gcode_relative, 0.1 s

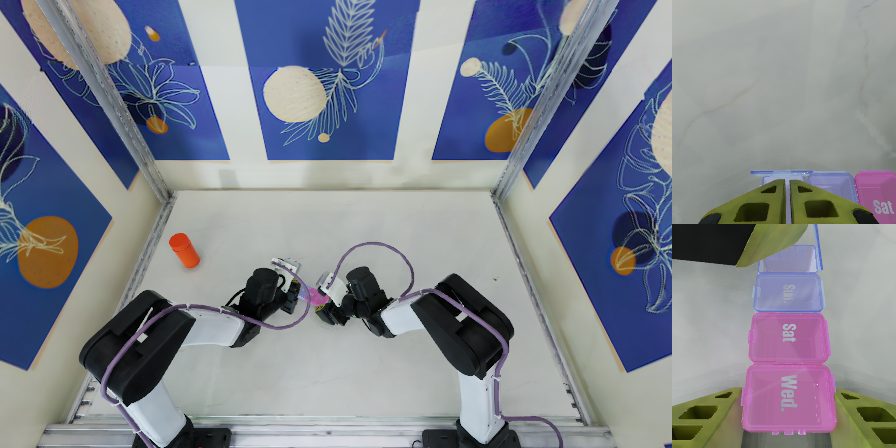R 334 16 16, 37 72 -59, 88 -47 -2, 39. L 376 94 51, 74 -38 -55, -45 -89 0, 0. Camera -73 -30 860, 63 1 -78, 0 -100 -1

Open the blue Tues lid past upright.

T1 G91 G1 X-0.5 Y0.7 Z0.0 A0.0 B0.0 C0.0 S35.1
T2 G91 G1 X0.6 Y-0.2 Z-0.6
